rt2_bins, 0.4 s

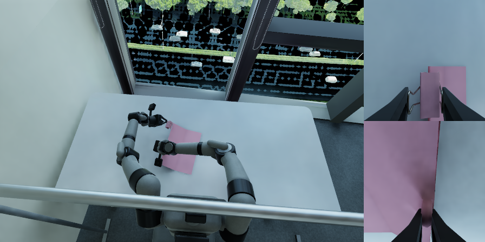R 404 166 71, 33 -6 -94, 19 98 0, 8. L 585 194 95, 38 -67 -63, -13 -72 68, 32. Camera -108 45 1259, 52 2 -85, 8 -100 2

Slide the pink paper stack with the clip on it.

0 128 128 128 128 128 128 255 128 126 123 128 128 128 177
